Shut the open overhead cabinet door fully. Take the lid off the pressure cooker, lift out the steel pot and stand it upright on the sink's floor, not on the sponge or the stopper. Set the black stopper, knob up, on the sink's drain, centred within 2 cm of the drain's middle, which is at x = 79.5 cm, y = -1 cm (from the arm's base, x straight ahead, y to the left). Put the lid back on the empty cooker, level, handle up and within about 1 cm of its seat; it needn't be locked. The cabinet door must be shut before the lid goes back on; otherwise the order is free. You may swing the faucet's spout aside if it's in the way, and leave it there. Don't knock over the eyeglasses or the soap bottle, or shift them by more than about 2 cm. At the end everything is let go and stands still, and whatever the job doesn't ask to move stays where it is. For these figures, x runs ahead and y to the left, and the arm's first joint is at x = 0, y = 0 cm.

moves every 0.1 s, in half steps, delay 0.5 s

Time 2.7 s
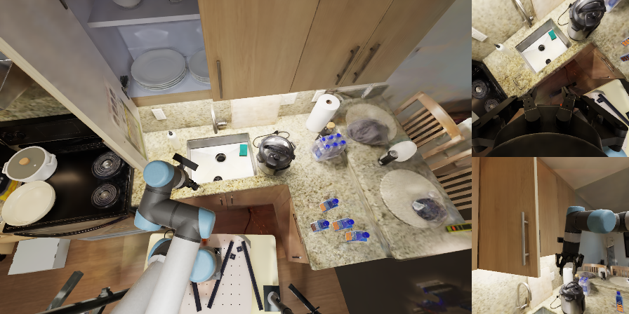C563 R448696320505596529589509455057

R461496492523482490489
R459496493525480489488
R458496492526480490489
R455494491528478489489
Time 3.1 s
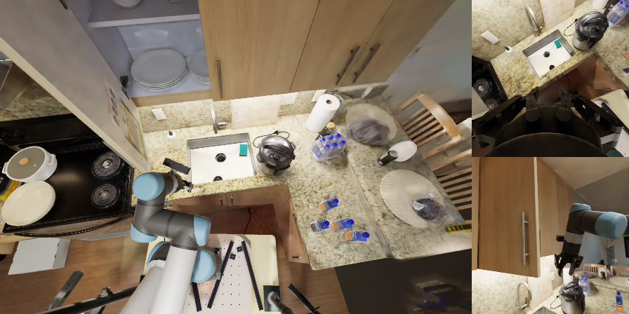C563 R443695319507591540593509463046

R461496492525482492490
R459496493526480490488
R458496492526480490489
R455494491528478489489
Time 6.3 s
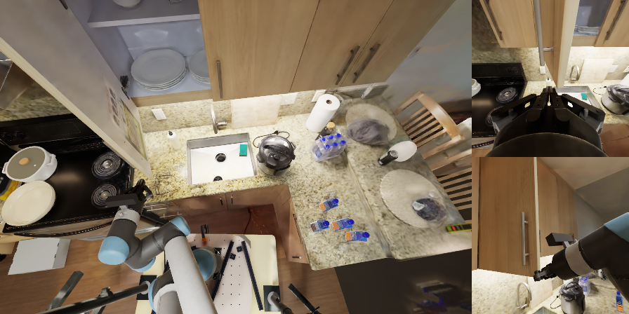C563 R402687317488543589599500513001

R520502544
R520502541
R526502539
R532502533
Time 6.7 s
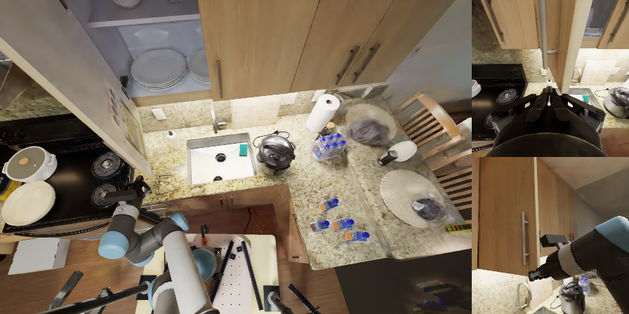C563 R400687321487542590599500514001

R538502531
R541504528
R544504526
R544506526
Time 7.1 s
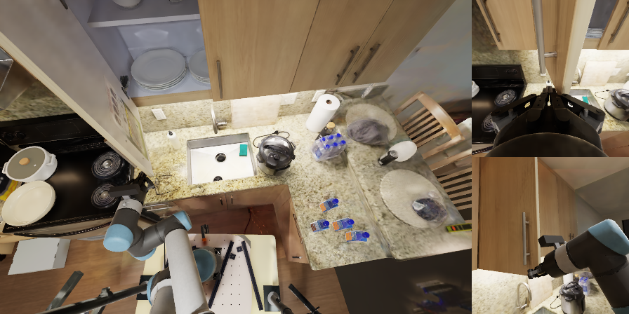C563 R403687326487542590599500514001

R545506524
R544508523
R534508518
R533508519
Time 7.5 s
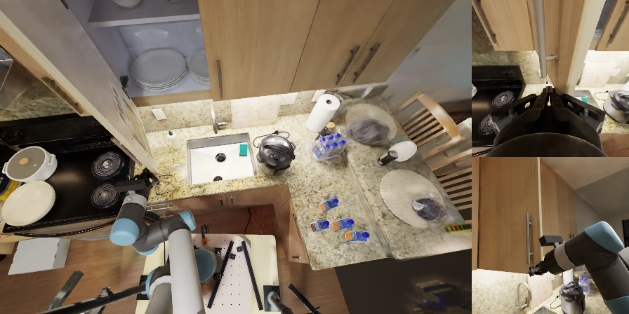C563 R407687330487542590599500514001

R534508521
R534508523
R538508525
R538508528
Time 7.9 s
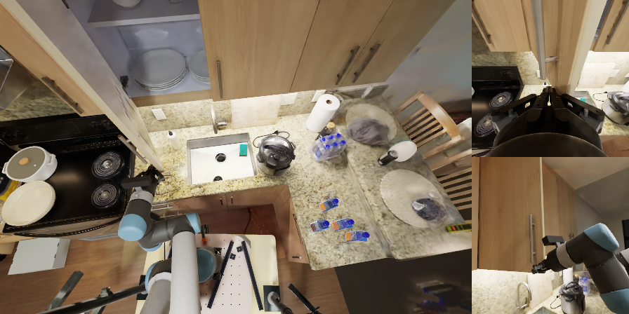C563 R412687333487542590599500514001

R539508530
R539508530
R541508528
R533508522
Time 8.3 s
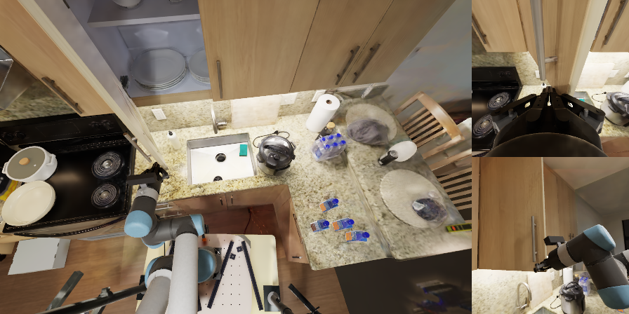C563 R416687336487542590599500514001

R531508523
R530508525
R531508529
R532508533
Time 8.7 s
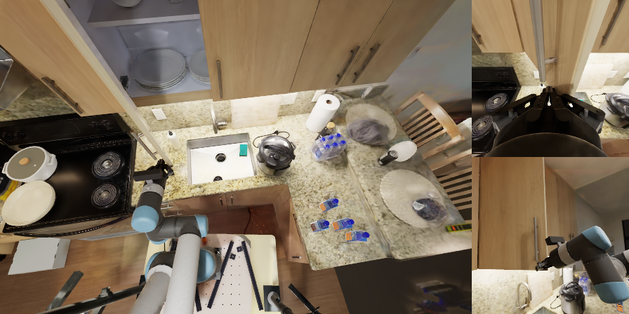C563 R420687340487542590599500514001

R533506535
R534506536
R534504536
R534504536
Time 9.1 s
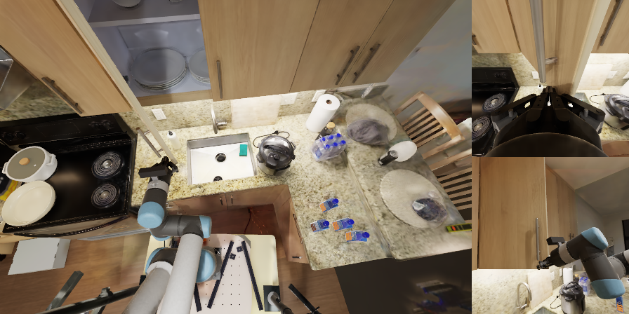C563 R424687343487542590599500514001

R526502530
R525502531
R525502534
R524502537
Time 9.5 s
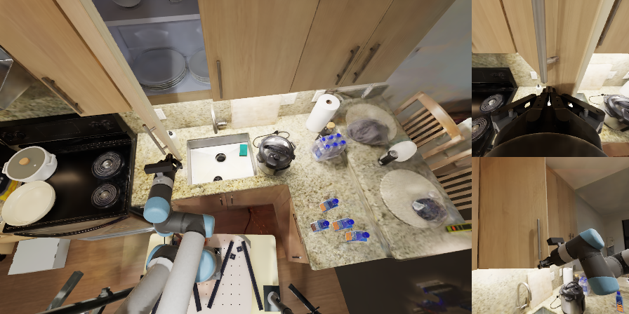C563 R428687347487542590599500514001

R526502541
R527502543
R525502544
R525502544
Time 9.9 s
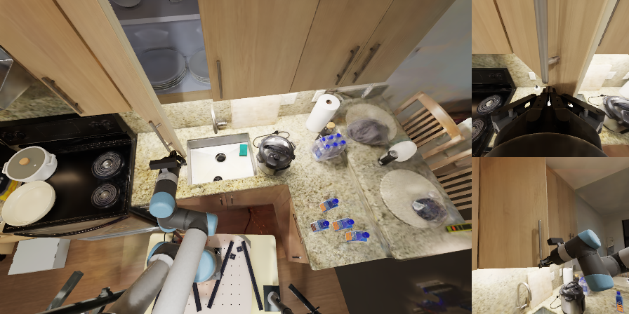C563 R431687351487542590599500514001

R525502544
R522502534
R520502535
R517502538
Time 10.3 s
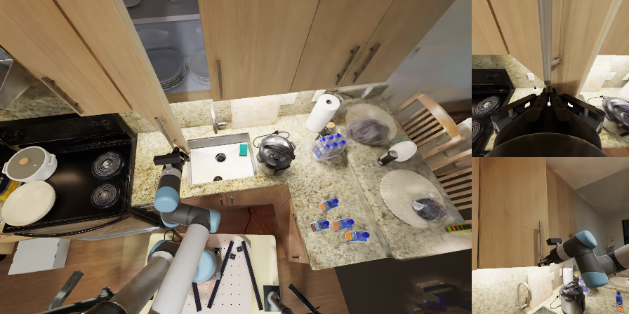C563 R434687356487542590599500514001

R517502541
R517502544
R517502546
R517502546
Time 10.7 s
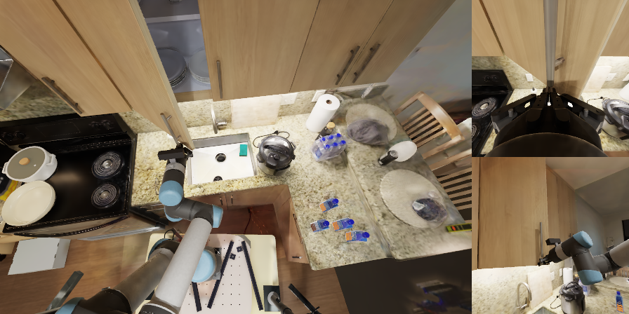C563 R437687361487542590599500514001

R518502548
R518504548
R515504538
R512504538
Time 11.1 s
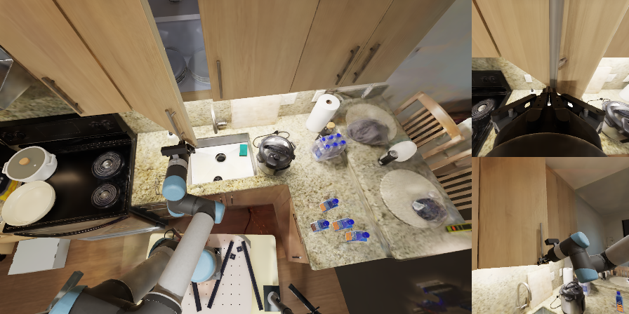C563 R439687365487542590599500514001

R510502539
R510502542
R511502546
R510502547
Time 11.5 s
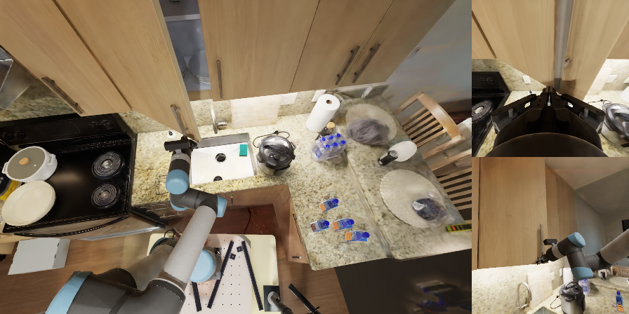C563 R440687371487542590599500514001

R508502549
R508502549
R508504549
R505504539
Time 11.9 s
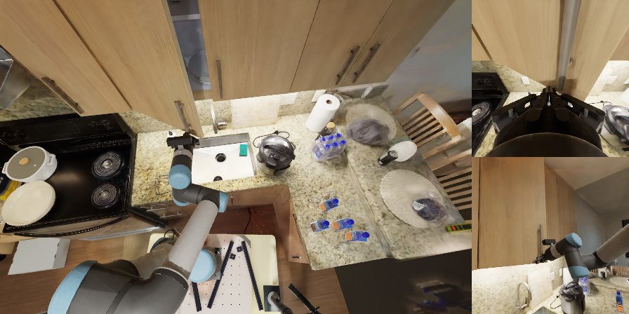C563 R442687376487542590599500514001

R503504540
R502504541
R500502543
R500502545
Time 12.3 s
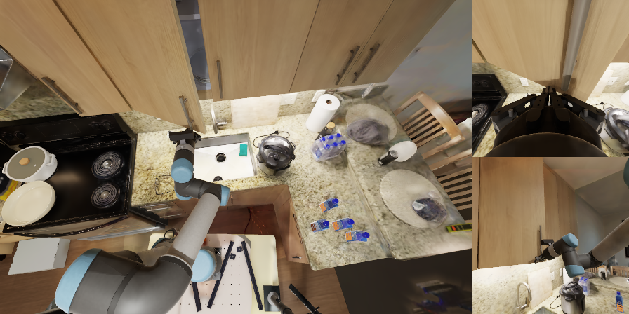C563 R443687382487542590599500514001

R500502548
R500504548
R498504549
R498504549
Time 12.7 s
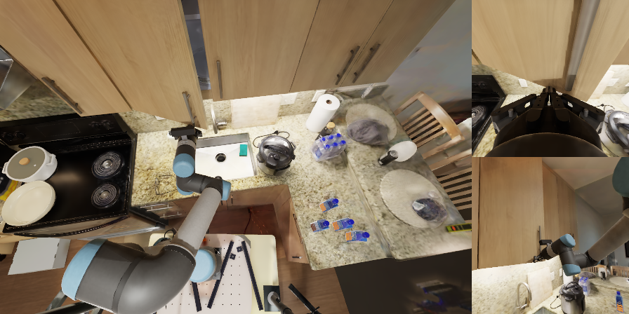C563 R444687386487542590599500514001

R497504540
R497504540
R497504540
R496504544
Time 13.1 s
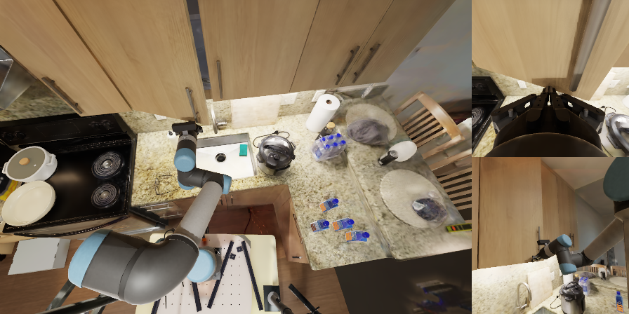C563 R444687392487542590599500514001

R496504546
R495504549
R495504549
R495504549
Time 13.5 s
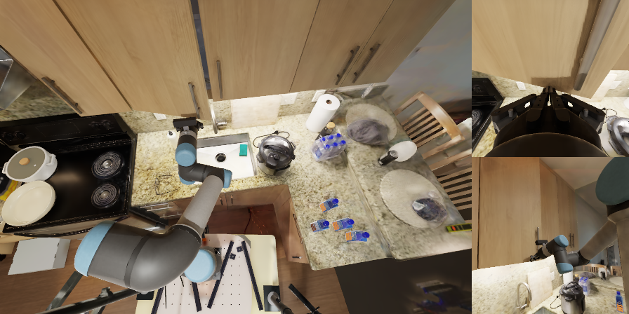C563 R444687397487542590599500514001

R495504549
R497506540
R495506539
R496506541
